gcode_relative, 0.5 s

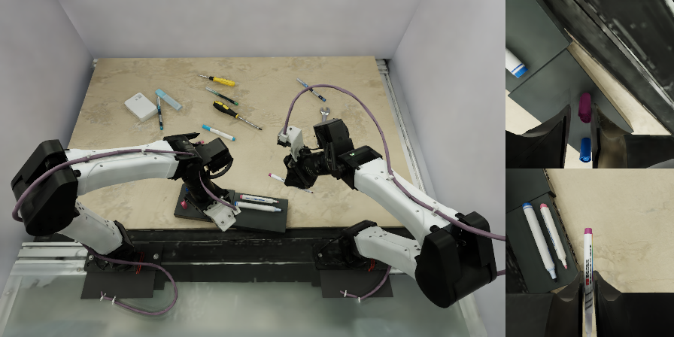R 189 -139 94, 25 67 -70, 86 -49 -16, 9. L 123 81 54, -25 -24 -94, -70 71 1, 23. Camera -186 -36 830, 49 -1 -87, -1 -100 0

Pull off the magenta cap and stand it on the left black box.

T1 G91 G1 X0.0 Y0.0 Z0.0 A0.0 B0.0 C0.0 S0.0
T2 G91 G1 X0.7 Y-0.3 Z13.1 A0.0 B0.0 C0.0 S22.9
